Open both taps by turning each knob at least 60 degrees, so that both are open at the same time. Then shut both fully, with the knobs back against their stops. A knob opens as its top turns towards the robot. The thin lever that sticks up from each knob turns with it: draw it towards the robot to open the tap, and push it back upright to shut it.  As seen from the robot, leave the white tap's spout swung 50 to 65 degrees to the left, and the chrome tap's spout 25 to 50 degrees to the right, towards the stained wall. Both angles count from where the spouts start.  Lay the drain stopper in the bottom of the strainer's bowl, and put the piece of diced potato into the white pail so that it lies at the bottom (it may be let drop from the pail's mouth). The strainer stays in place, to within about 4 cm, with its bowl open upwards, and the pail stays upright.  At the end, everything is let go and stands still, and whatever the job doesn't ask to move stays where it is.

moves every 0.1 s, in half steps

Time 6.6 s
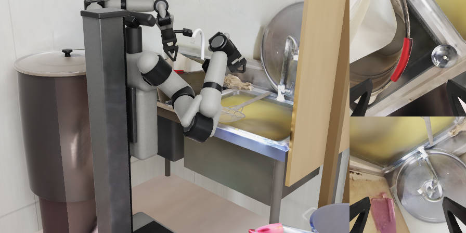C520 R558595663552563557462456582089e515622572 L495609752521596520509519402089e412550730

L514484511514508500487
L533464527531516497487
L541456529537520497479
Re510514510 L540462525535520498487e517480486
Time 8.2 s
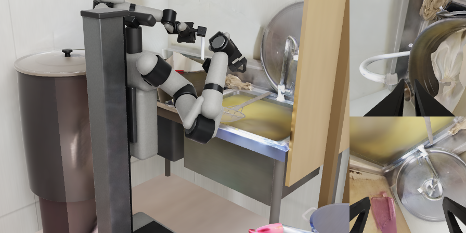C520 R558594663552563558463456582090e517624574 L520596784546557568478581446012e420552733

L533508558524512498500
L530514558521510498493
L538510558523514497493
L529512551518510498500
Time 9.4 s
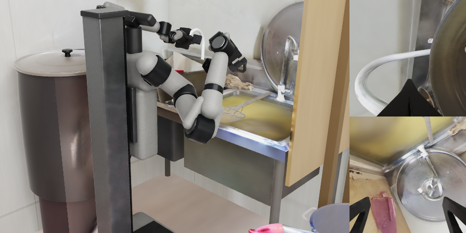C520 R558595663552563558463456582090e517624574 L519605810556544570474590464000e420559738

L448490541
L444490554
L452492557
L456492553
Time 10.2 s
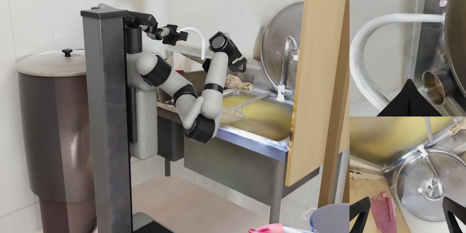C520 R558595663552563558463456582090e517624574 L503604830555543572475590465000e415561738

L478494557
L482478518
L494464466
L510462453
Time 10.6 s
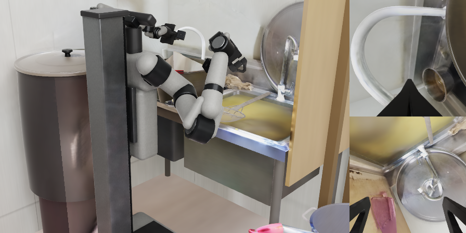C520 R558595663552563558463456582090e517624574 L502602829555544571473590465000e413560737

R500500500500500500460 L501450462
R500500500500500500460 L487452459504496499500
R500500500500500500462 L493462465
R500500500500500500482 L501458462497500503516
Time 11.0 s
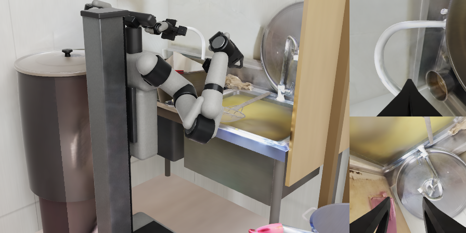C520 R558595663552563558463456582040e517624574 L503596821556543571474590466000e410557734

L497460458490500507516
L503452452492502506513
L501462476
L497474483497500503519
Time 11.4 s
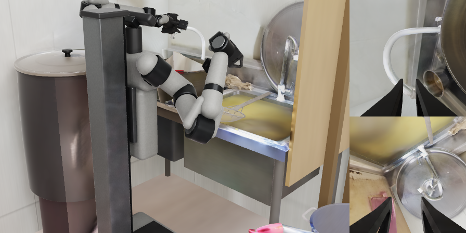C520 R558595663552563558463456582035e517624574 L503589813555550567469587461019e407553729

L496482482494500506519
L498476479494502506511
L500472483
L500478486497500500500
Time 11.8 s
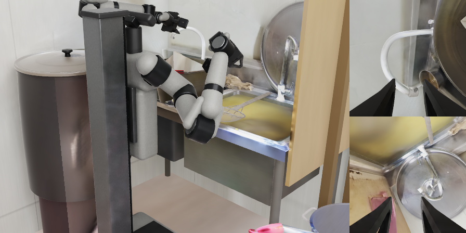C520 R558595663552563558463456582035e517624574 L504588809553555564465584458033e406552728

L500482489497500500500
L497482492499500501500
L499480490499500501500
L499480490499500501500
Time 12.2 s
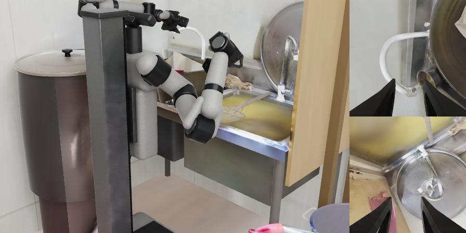C520 R558595663552563558463456582035e517624574 L504586806553558562463582456033e405551727

L499482493
L499486499
L499488501
L497488503
L497488503
L497488503
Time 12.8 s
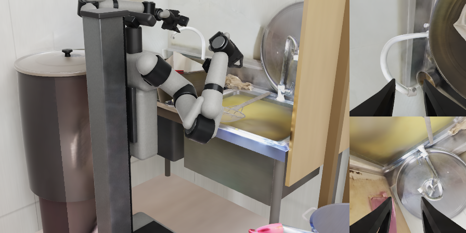C520 R558595663552563558463456582035e517624574 L504585805553558562462581456033e405551726

L497490503
L499494501
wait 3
R503500500e500500500
R506498500503502503500e501502501
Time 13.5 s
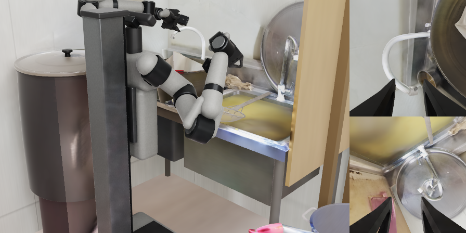C520 R558595663552563558463456582035e517624574 L504585805553558562463582456033e405550726

R511496500504502504500e504504504
R517492500507506507500e509506506
R524490498511508511500e510506507
R531488500514510511500e511508508
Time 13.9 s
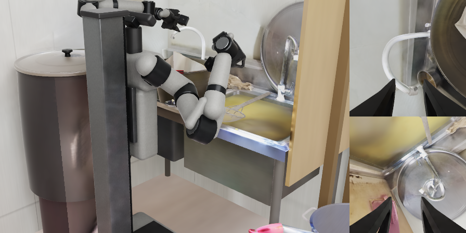C520 R561595664549563559467450580035e519625575 L504585805553558562463582456033e405550726

R535488501516510513500e514510511
R537486503517510517500e517510514
R540486503520510520500e520512517
R544484504521512521500e521512518
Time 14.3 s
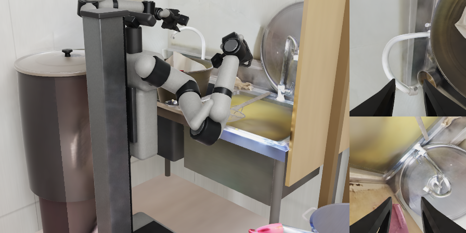C520 R568594665544563564478438576035e522627578 L504585805553558562463582456033e405550726

R547484507521512521500e524512521
R548486511521512524500e527512524
R548486514521510527500e530512527
R545488520521508530500e531510531
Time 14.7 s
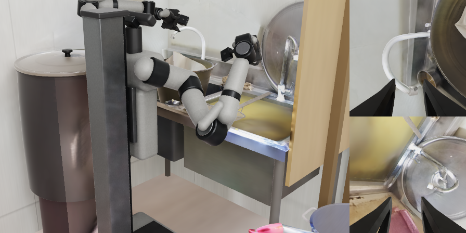C520 R576593669536562570495426567035e528629583 L504585805553558562463582456033e405550726

R543488525521508530500e533510532
R541490532520506531500e534508537
R537490539519504532500e537506539
R531490548516502532500e538502544
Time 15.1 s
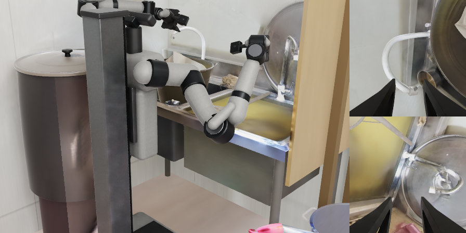C520 R582593676525560576512420559035e534631589 L504585805553558562463582456033e405550726

R523490556514500531500e538500546
R514490565513500532500e538496549
R505490572511498534500e538494552
R495488579507494532500e538488555
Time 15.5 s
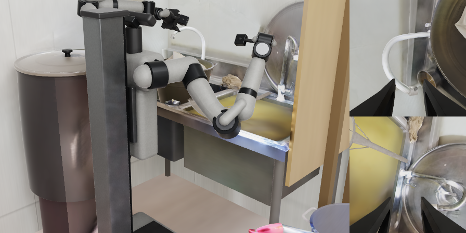C520 R583593692506558581532422554035e542630600 L504585805553558562463582456033e405550726

R485488584503492531500e540482559
R472486588500490528500e537478562
R459488592496488527500e534474562
R447490594492488525500e531468562
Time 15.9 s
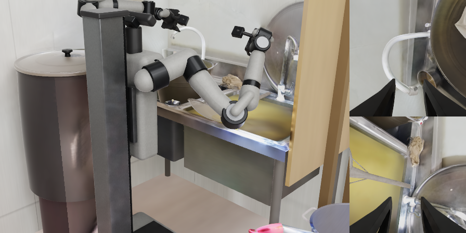C520 R575593711486560579542431559035e549626612 L504585805553558562463582456033e405550726

R434490589489486523500e529464562
R424492585487486518500e524462564
R417498581483486514500e520458562
R408502575480486511500e519454561
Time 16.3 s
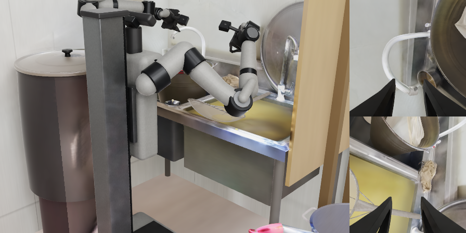C520 R557594729469565569542445572035e554618624 L504585805553558562463582456033e405550726

R403506567477488509500e514450559
R400512556476490504500e509450557
R398520546473490499500e506448554
R401528534473490496500e502446552
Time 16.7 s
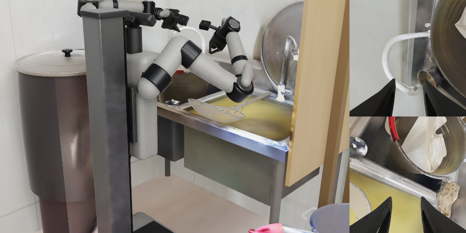C520 R535600739461576552535461585035e555609636 L504585805553558562463582456033e405550726

R407532526473492493500e497446548
R414538516473496490500e495446545
R422542507473498487500e492448542
R431546499474498483500e489448540
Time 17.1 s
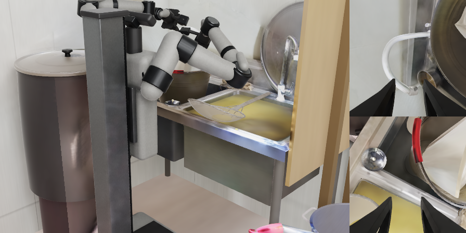C520 R516610741464587533528476593035e554599644 L504585805553558562463582456033e405550726

R441550492476500482500e487450535
R450550488477500480500e486452531
R463548483479502479500e485454530
R473546482479504479500e483458526
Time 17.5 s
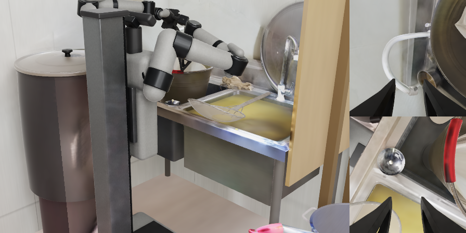C520 R505621737476596516524489596035e551590650 L504585805553558562463582456033e405550726

R480544477482504479500e483462523
R490540479486506480500e485464518
R494538477487506482500e486468514
R501532482490506482500e486472514
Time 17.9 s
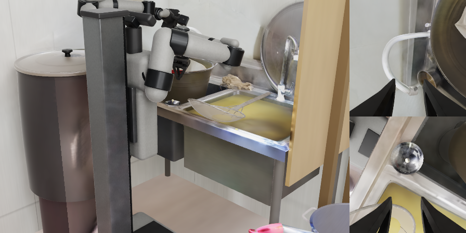C520 R502630731489599505525498597035e548583654 L504585805553558562463582456033e405550726

R504526484493504482500e487476513
R507522487493504484500e489480511
R508516491494504489500e492484509
R508512494497506492500e493488504
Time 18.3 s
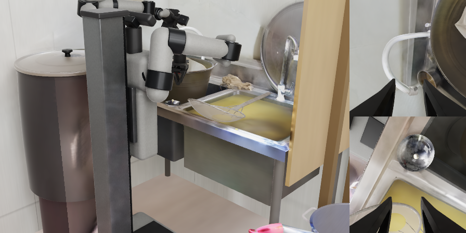C520 R502634728498600500525501597035e547580655 L504585805553558562463582456033e405550726

R507506499500506494500e497492503
R507502501e499498501
R507498504
R507498504
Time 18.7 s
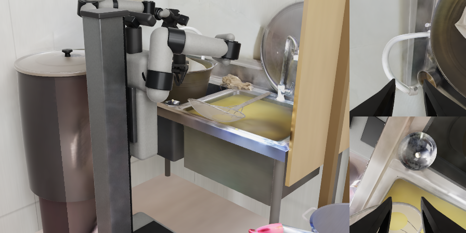C520 R502635727500600499526501597035e546579656 L504585805553558562463582456033e405550726

R507500504
R507500504
R504500504
hold
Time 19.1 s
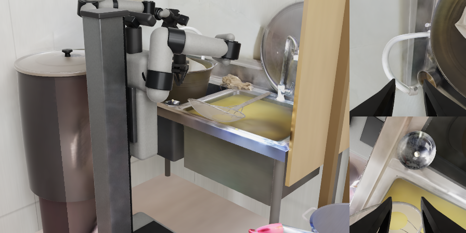C520 R502635727500600499527501596035e546579656 L504585805553558562463582456033e405550726

hold
hold
hold
R486524511
R473548521
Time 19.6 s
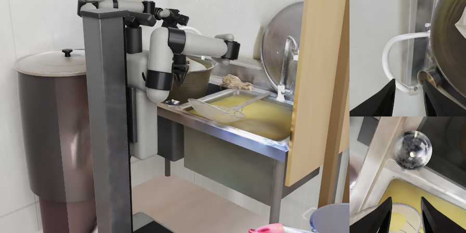C520 R502638729501600500528499596035e545580658 L504585805553558562463582456033e405550726

R469552517
R469554517e480510534
R470558524e478512537
R475548514
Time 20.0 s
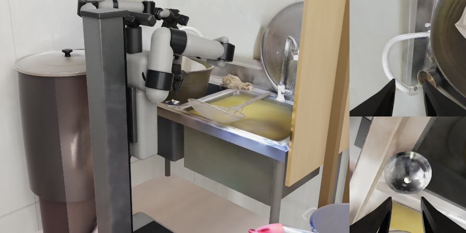C520 R497649733501600500528500596035e542584664 L504585805553558562463582456033e405550726

R480540509
R492554503
R496556496
R496542496
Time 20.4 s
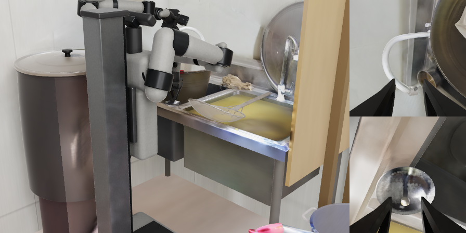C520 R496658734501600500528500596035e541589667 L504585805553558562463582456033e405550726

R496518501
R496508499
R496504499499498501465
R497504497499498501465
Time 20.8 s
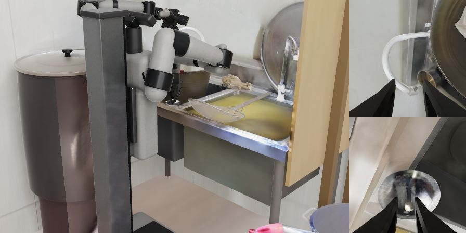C520 R496659735501600500528500596015e541590667 L504585805553558562463582456033e405550726

R497504497499498501480
R497504497499498501492
R497504497499498501492
R497504497499500501492
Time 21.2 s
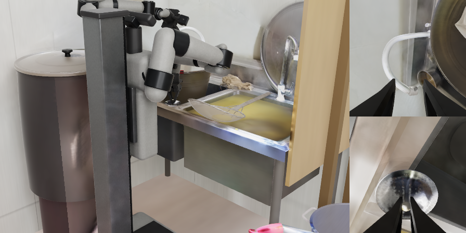C520 R495659735501600500527500596009e541590667 L504585805553558562463582456033e405550726

R497502497
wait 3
R501472496
R503442494
R503446500
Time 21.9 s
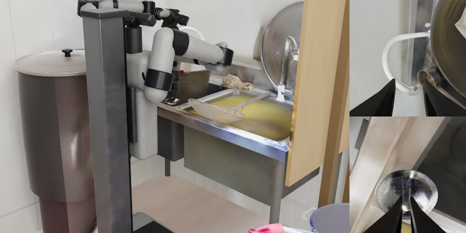C520 R495654734500600499527501596009e541588666 L504585805553558562463582456033e405550726

R514442506506500497492
R521438496503498497492e507444476
R541432501520496491492e518444453
R554436508535490484492
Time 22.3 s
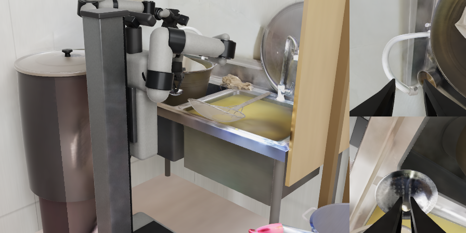C520 R500644734502600507525493597009e543580660 L504585805553558562463582456033e405550726

R564454501537490486492
R571460500537492486492
R572460501538492484492
R571460500537490486492
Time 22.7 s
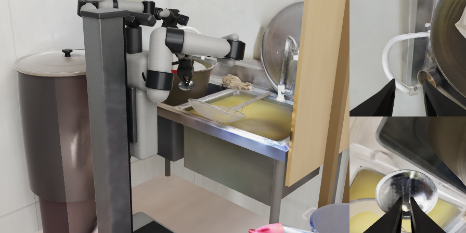C520 R513637734511594533515466593009e549577644 L504585805553558562463582456033e405550726

R561468498531492489492 L514504474492496500500
R552474498527494490492 L527508448482494502500
R547474501525494491492 L541508428479496502500
R527480501517496494492e497476463 L537504449487500501500
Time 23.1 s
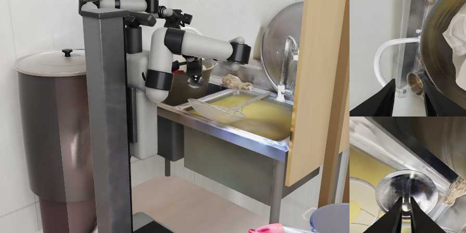C520 R523633734514586549509450586009e551577631 L507585797550564559465577446033e407549725

R527482501517500494492e493474470 L531510452489498503500
R523476506521498490492 L529514445483494503500
R535476504525500489492 L543512428480496503500
R518484501516498493492 L535504447487502501500
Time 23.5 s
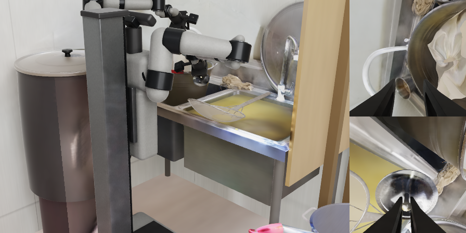C520 R529630734518578560506438579009e551575625 L513587787547570553467570437033e411547726

R511490500516500496492 L529510450487500501500
R516486504523500491492e491484483 L531516443482494502500
R521486501525502491492e491482480 L542514429480496503500
R517482500516502493492 L535510447489502503500
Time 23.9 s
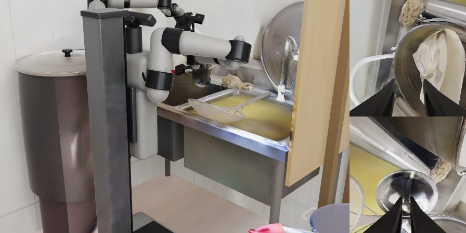C520 R529631734519570568504430571009e550574622 L517588778545576547469563428033e416546727

R523476506517504491492 L527514453487498501500
R523480506524502490492 L529522445482494502500
R527484504527504490492 L541524430480496503500
R518494498516504496492e494488497 L529524453489498503500
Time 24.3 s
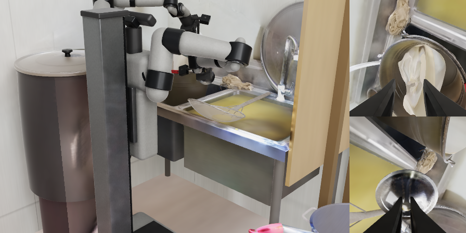C520 R534628735524558578501420560009e550575620 L524591766543581539471554421033e422545728

R518488501517504494492e494484500 L524526459487496501500
R525476506523504489492 L527530450482494502500
R525474508527502487492 L536536438477496503500
R518490501516502493492 L527530456486498503500
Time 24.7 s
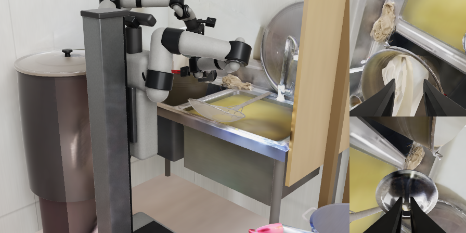C520 R537626736527546585497412548009e550575619 L529595757541586531473544414033e429546730

R523494500516504496492 L524530462489496503500
R525484503523504491492 L527536453483494503500
R528486503524506490492e501508504 L534542440480496503500
R520492500516504493492e500500506 L524534456486498503500
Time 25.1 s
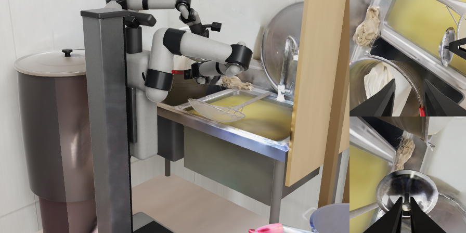C520 R541626735531534589495407537009e550578619 L533601748539589523477534409033e435548732

R516490501513504496492 L517526469490498501500
R513478507514502494492 L517522472490496501500
R514484506514502494492 L517524469490498501500
R514484506514502494492 L515520473490500501500e520498494
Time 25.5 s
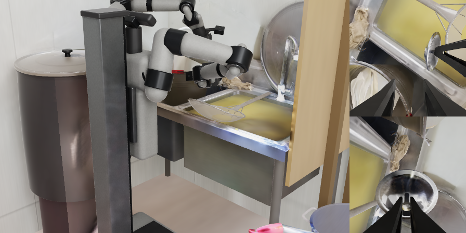C520 R543625736532527591493405530009e551580619 L536604743538590518479528406033e439550733

R510484504511502494492 L513516482493498501500e516496493
R510484504508502494492 L510514484496498501500
R510484504507502496492 L513510482
R510486504508502497492e504520496 L510510484497500500500
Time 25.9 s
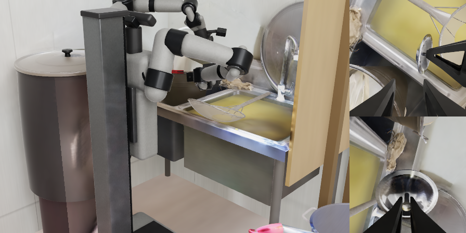C520 R544624736533522592492404526009e551582619 L537606740537591516480525405033e442549732

R509484506510502496492e506522494 L511512486494500500500
R507490501507502499492 L511512486
R506490500 L508510489
R504484501 L506508491
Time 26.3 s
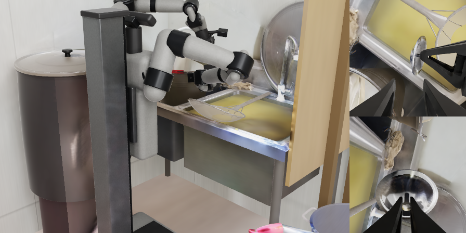C520 R546625736534520592492403524009e552585619 L538607738538592514480523405033e443549732

R503482503 L503508497
R503484503 L504506496
R501484504 L504506496
R500488503 L504506496
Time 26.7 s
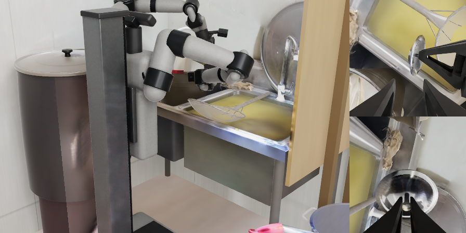C520 R546624736534519592491403523009e552585619 L539607738538592514480523405033e443550732

R499492501 L501506499
R500494500
hold
hold
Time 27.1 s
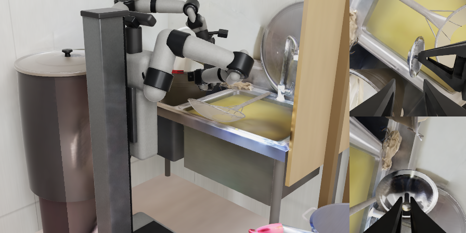C520 R546624736534519592491403523009e552585619 L539607738538592514480523405033e443550733

hold
L506518503497498500500
L509532506
L504534504
L506526503499500501495
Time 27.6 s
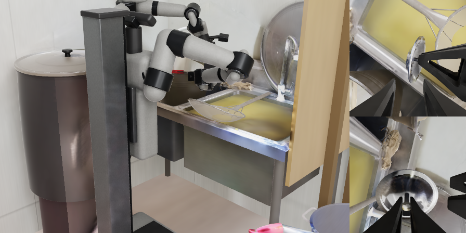C520 R546623736534518592491403523009e552584619 L540613739537592513481521404033e445552734

L508518503500500500495
L508520503
L504516504
L506510506
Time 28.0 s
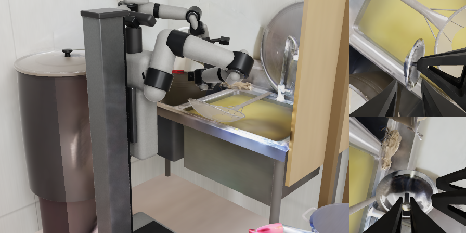C520 R546623736534518592491403523009e552584619 L541616739537592512481520404029e446554735

L506510506
L507514504
L507514504e508498494
L506508506e506494491
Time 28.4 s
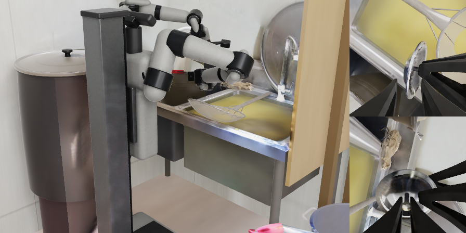C520 R546623736534518592491403523009e552584619 L542619739537592512481520404029e447555735

L501500504500500500472
L504490499501502499472
L504492501501502499486
L504492501501500499488
